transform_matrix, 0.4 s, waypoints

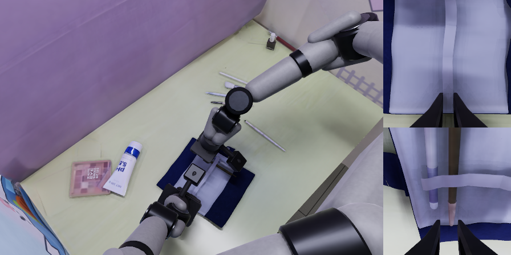R 368 -26 30, 21 4 -98, -15 99 0, 17. L 301 107 24, 9 -50 -86, -99 -17 0, 10. Camera 103 303 889, 35 -37 -86, -72 -69 0
right matrix: -0.966 -0.148 0.212 0.368 -0.143 0.989 0.036 -0.026 -0.214 0.004 -0.977 0.030; gripper: 0.017
left matrix: 0.147 -0.985 0.085 0.301 -0.848 -0.170 -0.501 0.107 0.508 0.002 -0.861 0.024; gripper: 0.010

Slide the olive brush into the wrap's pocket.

right matrix: -0.981 -0.163 0.106 0.374 -0.162 0.987 0.019 -0.021 -0.107 0.002 -0.994 0.025; gripper: 0.018
left matrix: 0.148 -0.985 0.086 0.301 -0.848 -0.171 -0.501 0.107 0.508 0.001 -0.861 0.024; gripper: 0.000
